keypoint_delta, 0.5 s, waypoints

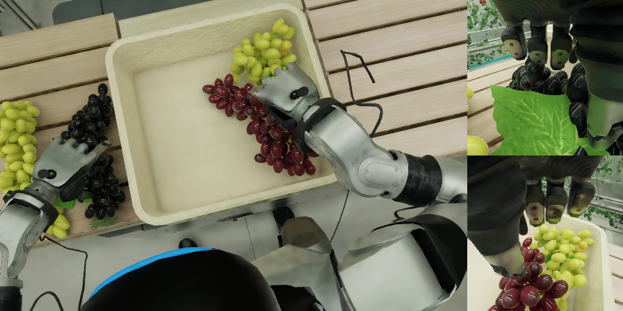R 65 576 193, 7 100 3, 62 -2 -79, 45, tips -10 -76 136, -11 -138 139, 3 -89 86, 15 -87 85, 32 -94 83. L -246 667 113, 13 99 3, 33 -7 94, 81, tips -8 56 136, -10 157 131, 9 87 86, 22 90 85, 38 96 78. Camera 1022, 0 98 21, 100 0 0

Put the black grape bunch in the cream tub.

R498496508506504492509495484t500500500i500500500 L503499501500501494500500503t500500500i500500500
